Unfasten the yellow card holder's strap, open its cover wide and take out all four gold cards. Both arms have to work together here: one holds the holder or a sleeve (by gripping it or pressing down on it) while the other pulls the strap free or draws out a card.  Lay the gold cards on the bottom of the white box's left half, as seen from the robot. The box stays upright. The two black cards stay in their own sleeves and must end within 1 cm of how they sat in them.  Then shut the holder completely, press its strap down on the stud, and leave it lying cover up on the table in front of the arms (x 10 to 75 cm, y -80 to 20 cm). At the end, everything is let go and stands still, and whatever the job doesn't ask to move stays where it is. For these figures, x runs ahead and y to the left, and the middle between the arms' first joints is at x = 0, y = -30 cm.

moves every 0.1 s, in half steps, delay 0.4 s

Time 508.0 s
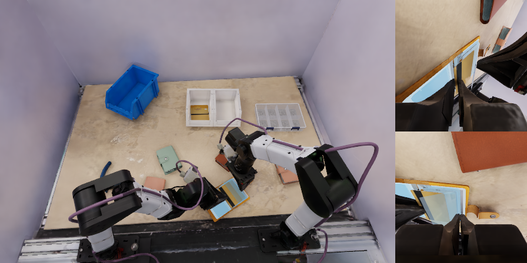C558 R539711319488599489582516554000 L524712311564562545551422536005

R498510501 L488482493
R498510501 L487478491
R498510501 L488474493
R498510501 L490470494
R498510501 L490468494
R498510501 L494470496504500494496
R498510501 L502472499503500492497
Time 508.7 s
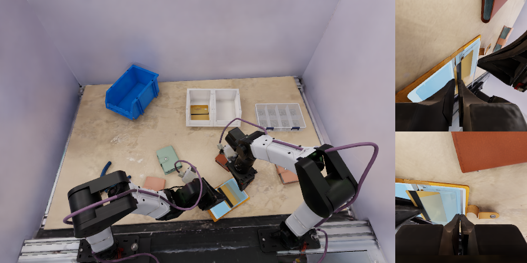C558 R539711319488599489582516554000 L522711310563563544552423536004

R498510501 L506474504505500491497
R498510501 L509474505505500491497
R498510501 L509474505505500491497
R498510501 L509474505505500491497
